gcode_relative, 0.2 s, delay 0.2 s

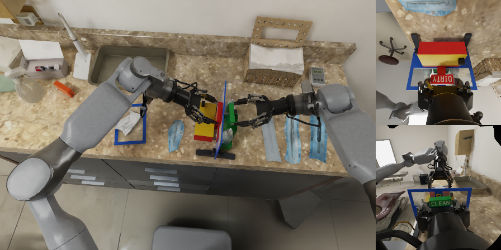R 552 -97 145, -5 93 -35, 100 6 0, 72. L 550 -46 148, -5 -85 -53, 100 -5 0, 72. Camera 176 24 821, 43 3 -90, 8 -100 0

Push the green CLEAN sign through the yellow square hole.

T1 G91 G1 X-0.2 Y1.3 Z1.1 A-1.1 B0.0 C-0.8 S30.2
T2 G91 G1 X-0.7 Y0.0 Z0.9 A0.0 B0.0 C0.0 S30.6
